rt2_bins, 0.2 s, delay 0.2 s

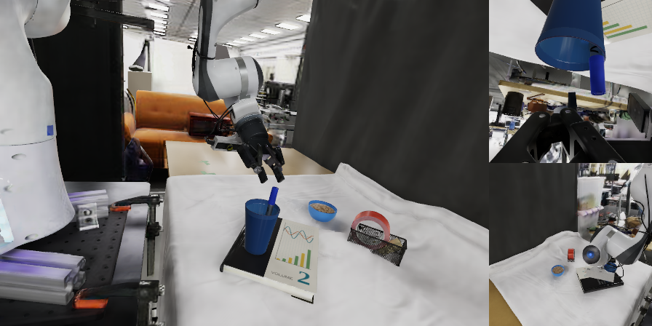R 479 101 206, 20 -76 -62, 93 34 -11, 55. Camera 207 -447 429, 32 90 -30, 95 -29 14

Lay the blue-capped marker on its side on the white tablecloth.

0 128 125 123 128 128 128 96
